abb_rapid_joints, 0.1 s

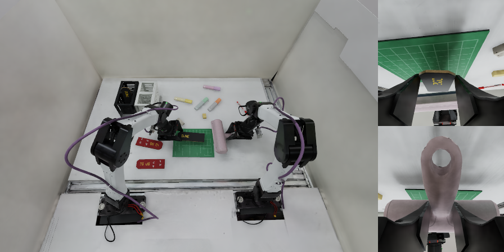R joints -1 103 66 -54 -20 89, 306 -214 57, -1 34 -94, -100 -2 1, 29. L joints -30 113 77 -44 16 -111, 326 46 46, 3 -31 -95, 99 -13 7, 49. Camera -110 19 852, 52 -3 -85, -4 -100 0
T_ROB_R: MoveAbsJ [-0.8,103.3,65.9,-54.1,-19.7,88.5], vmax, fine, tool0;
T_ROB_R: g_MoveTo 29.4;
T_ROB_L: MoveAbsJ [-29.6,112.8,76.9,-44.1,15.7,-111.3], vmax, fine, tool0;
T_ROB_L: g_MoveTo 49.2;

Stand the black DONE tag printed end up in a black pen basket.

T_ROB_R: g_MoveTo 0.0;
T_ROB_L: MoveAbsJ [-26.4,105.7,81.4,-42.9,13.6,-100.1], vmax, fine, tool0;
T_ROB_L: g_MoveTo 38.5;
